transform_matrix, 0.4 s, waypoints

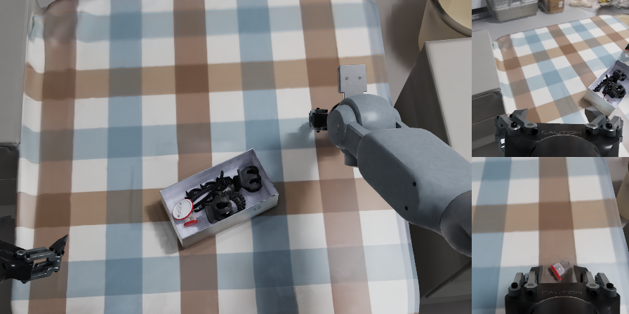R 651 -221 19, 47 -1 -88, -3 -100 0, 51. L 397 258 230, 62 -25 -75, -37 -93 0, 90. Camera 110 -14 1171, 38 -2 -93, -5 -100 0
right matrix: 0.883 -0.032 0.467 0.651 -0.029 -0.999 -0.012 -0.221 0.468 -0.003 -0.884 0.019; gripper: 0.051
left matrix: 0.695 -0.368 0.618 0.397 -0.274 -0.930 -0.247 0.258 0.665 0.002 -0.747 0.230; gripper: 0.090

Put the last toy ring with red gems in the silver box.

right matrix: 0.883 -0.028 0.469 0.651 -0.026 -1.000 -0.011 -0.222 0.469 -0.003 -0.883 0.019; gripper: 0.000
left matrix: 0.695 -0.369 0.618 0.397 -0.274 -0.930 -0.247 0.257 0.665 0.003 -0.747 0.230
